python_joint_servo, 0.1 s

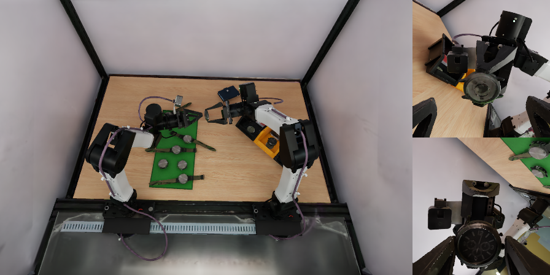R joints 19 108 74 -14 -71 98, 348 -14 201, -10 97 -24, -77 -23 -59, 47. L joints -19 100 40 59 55 -61, 339 34 203, 26 -96 -1, -47 -14 87, 88. Camera -203 19 972, 50 -2 -87, 1 -100 3
right.servo_j([0.333, 1.878, 1.296, -0.237, -1.238, 1.706])
right.gripper.move(0.047)
left.servo_j([-0.339, 1.748, 0.703, 1.033, 0.953, -1.060])
left.gripper.move(0.088)

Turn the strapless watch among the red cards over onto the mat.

right.servo_j([0.332, 1.878, 1.296, -0.238, -1.232, 1.703])
right.gripper.move(0.037)
left.servo_j([-0.339, 1.742, 0.699, 1.026, 0.947, -1.061])
